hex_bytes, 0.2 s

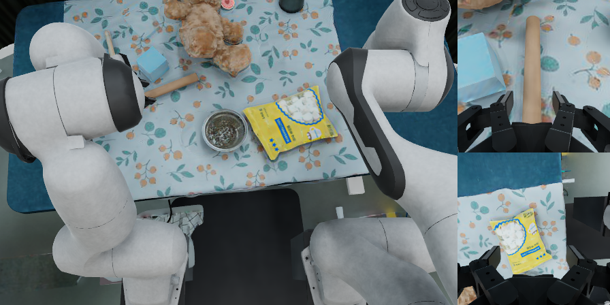R 276 813 383, -2 100 2, -1 2 -100, 85. L -262 1087 529, 52 82 22, 40 0 -92, 52. Camera 1126, -1 96 29, 100 1 0

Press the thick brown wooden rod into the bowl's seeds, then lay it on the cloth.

8008008008008008000037EE7FB837800800800628
